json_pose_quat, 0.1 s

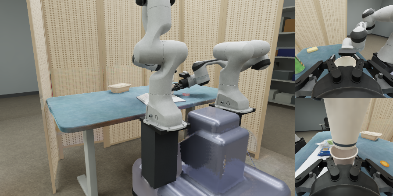R 416 -100 54, 23 92 -31, 97 -24 -1, 62. L 416 -136 196, -14 -94 -30, -99 15 -1, 65. Camera -788 770 364, 84 -48 -25, -49 -87 0
{"right": {"position": [0.416, -0.100, 0.054], "rotation": [0.364, -0.638, -0.495, -0.463], "gripper": 0.062}, "left": {"position": [0.416, -0.136, 0.196], "rotation": [0.445, 0.522, -0.614, 0.391], "gripper": 0.065}}

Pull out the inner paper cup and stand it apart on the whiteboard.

{"left": {"position": [0.411, -0.133, 0.200], "rotation": [0.447, 0.526, -0.614, 0.382]}}
